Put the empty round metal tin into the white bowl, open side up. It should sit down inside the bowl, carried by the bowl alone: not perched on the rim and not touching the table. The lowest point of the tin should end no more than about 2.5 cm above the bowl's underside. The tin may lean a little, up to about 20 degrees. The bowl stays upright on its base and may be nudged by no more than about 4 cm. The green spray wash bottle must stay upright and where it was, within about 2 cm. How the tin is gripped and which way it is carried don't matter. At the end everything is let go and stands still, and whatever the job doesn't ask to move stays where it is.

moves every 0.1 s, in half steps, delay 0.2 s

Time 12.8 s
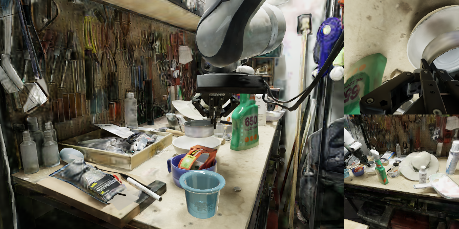C510 R528539405499594535400496507004e583429291

hold
hold
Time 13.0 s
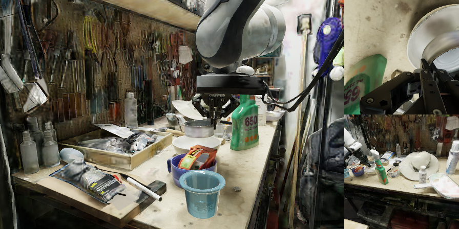C510 R528540405499594535400496508004e583429291

hold
hold
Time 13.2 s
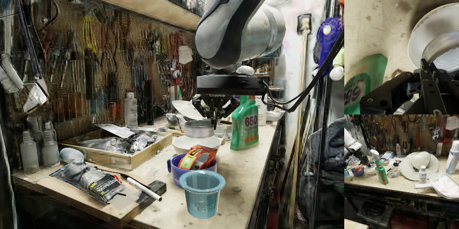C510 R528540406499594535400496509004e582429291

hold
hold
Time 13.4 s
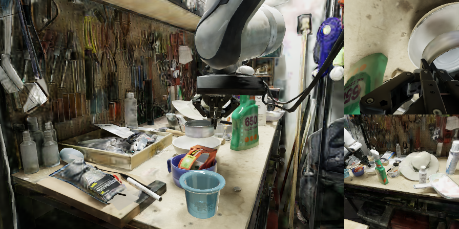C510 R528540406499593536400496508004e582430290

R494508499
R490514500
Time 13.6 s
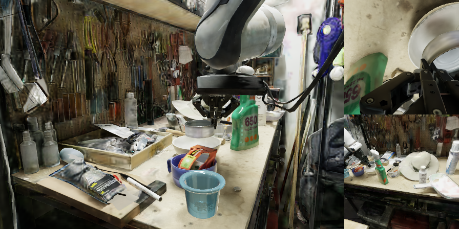C510 R528540406499593536400496508004e582430290

R484534500
R478548501
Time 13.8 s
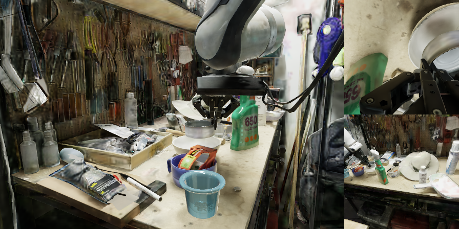C510 R528540406499593536400496508004e581430291

R478556503
R480556503
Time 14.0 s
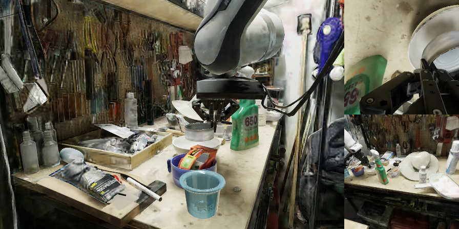C510 R528543406500593536400497507004e580431292

R482546502
R482538500497500507496
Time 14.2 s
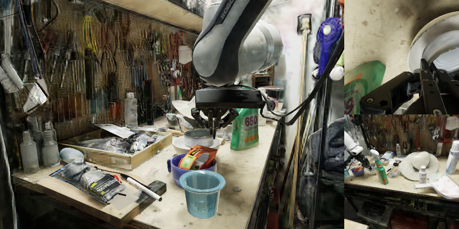C510 R527548406501593536400498507004e577432293

R482522500497500507496
R481514498497500507496
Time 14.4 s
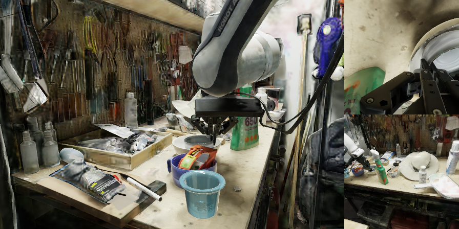C510 R528552406501593537400498507004e575433295

R481504496495500505496
R482500494495500505496
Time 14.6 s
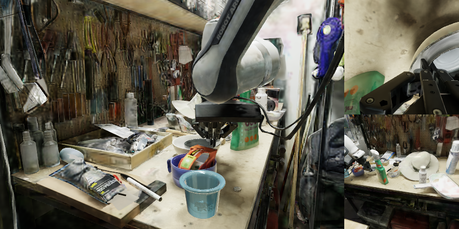C510 R527555407501593537400498507004e574433297

R486500491495500505496
R486500491495500505496
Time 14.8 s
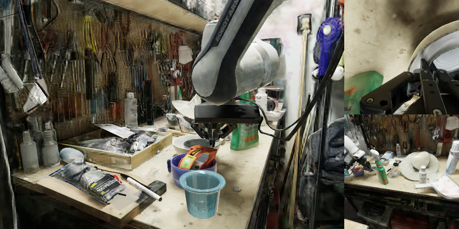C510 R527555407500593538400497507004e573433297

R486500491495500503496
R486500491495500503496
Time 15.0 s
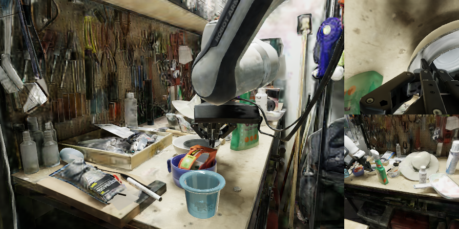C510 R527555407500593538400497508004e573433297

R488498491495500503496
R490498492495500503496
R492498494
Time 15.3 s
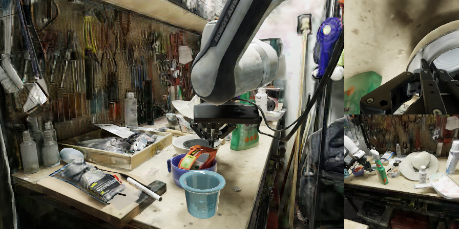C510 R526555407500593537400497507004e573433298

R495498495
hold
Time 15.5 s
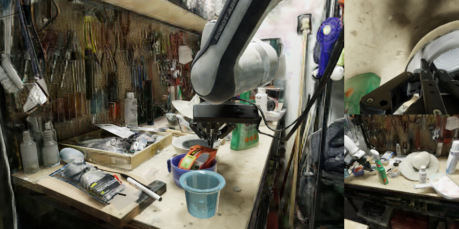C510 R526555407499593536400496507004e574433298

hold
hold
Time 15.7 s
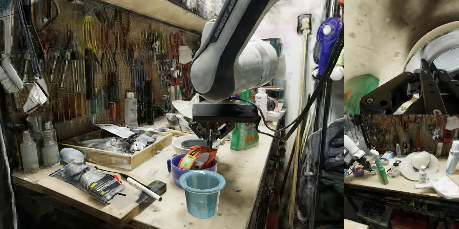C510 R525555406498594535400495507004e575432299

R505500503
R505500503
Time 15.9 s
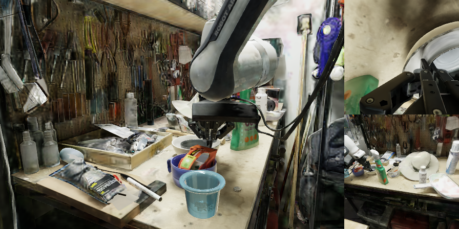C510 R525555406498594535400495508004e575432299

R505500503
R505500503
R505500503
R502500502
hold
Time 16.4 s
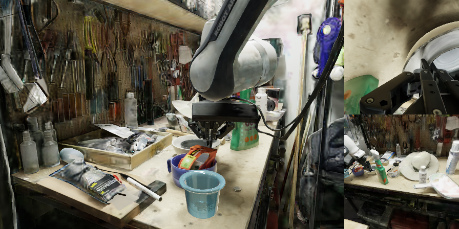C510 R525555406498594535400495507004e575432299

hold
R502500502502500500514
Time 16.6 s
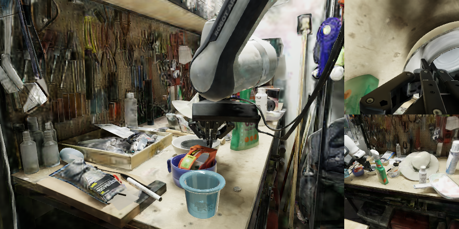C510 R525555406498594535400495507004e575432299

R502500502502500500512
R502498502502500500510
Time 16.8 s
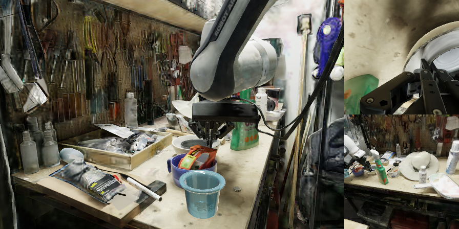C510 R525555406498594535400495507005e575432299

hold
R502484502
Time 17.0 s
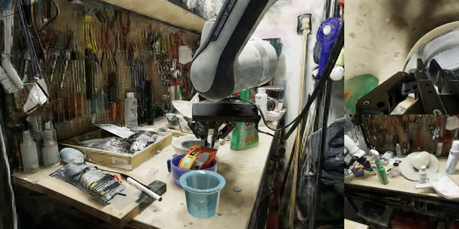C510 R525555406498594535400495507016e575432299

R502470502
R502440500
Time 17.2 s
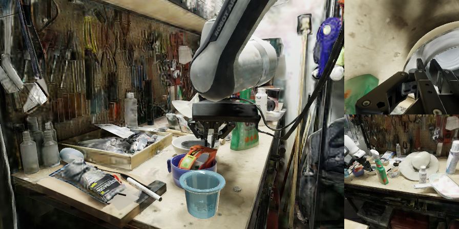C510 R525555406498594535400496507016e575432299

R499418496
R496404493
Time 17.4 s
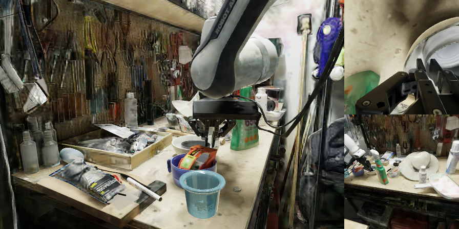C510 R526553407499594535400496507016e576431298

R494400491
R494416491
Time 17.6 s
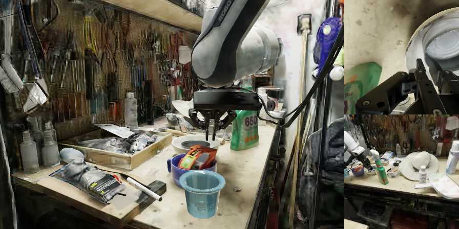C510 R526546407499594535400496507016e579430296

R494432493
R497460495
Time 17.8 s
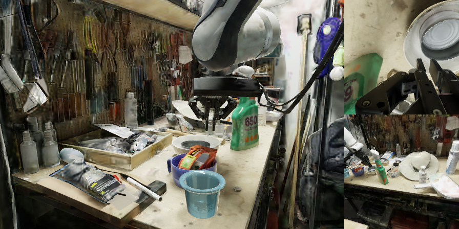C510 R526539407498594535400496507016e582429293

R499480494
R499492494
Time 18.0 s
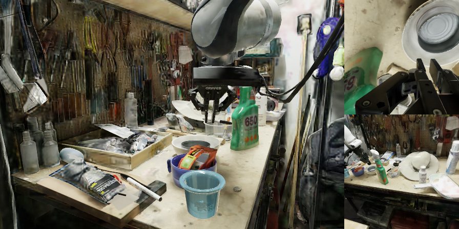C510 R525534407498594535400495507016e584429291

R499496494
R497496495
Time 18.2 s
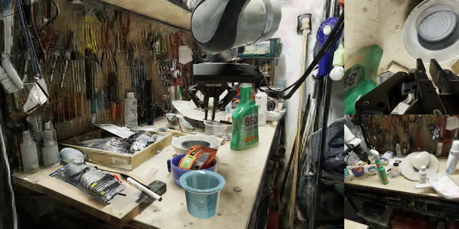C510 R525533407498594535400495507016e584429290

R497496495
R497496495
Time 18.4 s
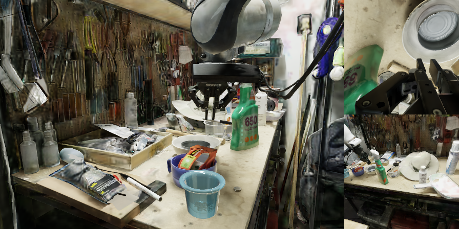C510 R526533407498593535400496507016e584429290

R497498497
hold
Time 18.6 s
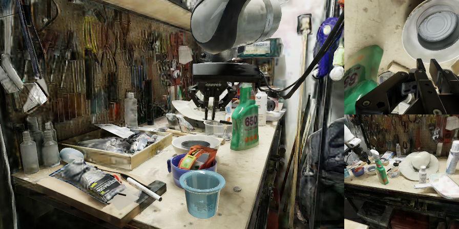C510 R525533406498593536400496507016e584429289

hold
hold
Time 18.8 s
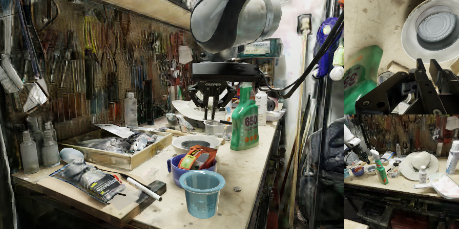C510 R525532406498593536400496507016e584429289

hold
hold
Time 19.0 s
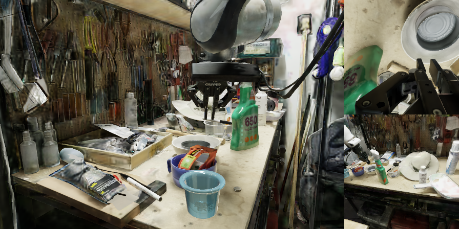C510 R525532406498593536400496507016e584429289

hold
hold
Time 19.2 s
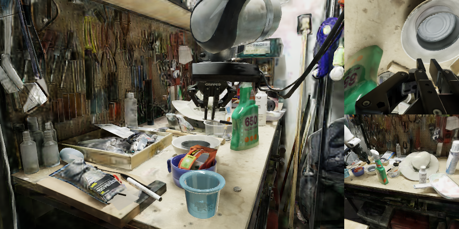C510 R525532406498593536400496507016e584429289

hold
hold
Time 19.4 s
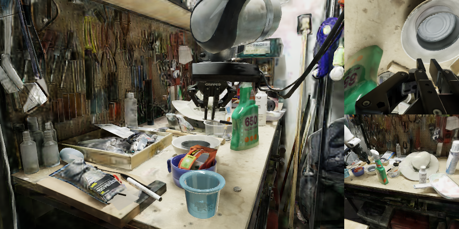C510 R525532406498593536400496507016e584429289

hold
hold
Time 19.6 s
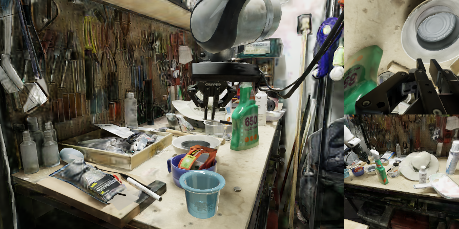C510 R525532406498593536400496507016e584429289

hold
hold
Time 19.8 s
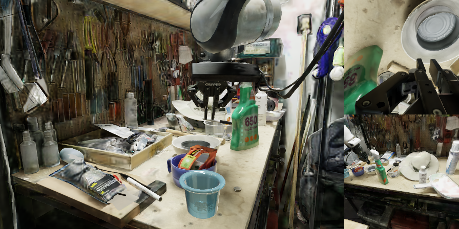C510 R525532406498593536400496507016e584429289

hold
hold
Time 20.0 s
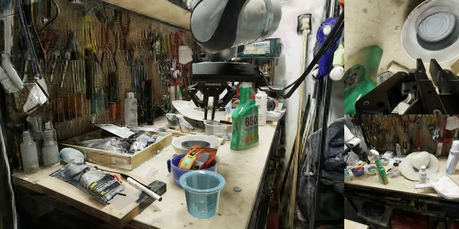C510 R525532406498593536400496507016e584429289

done
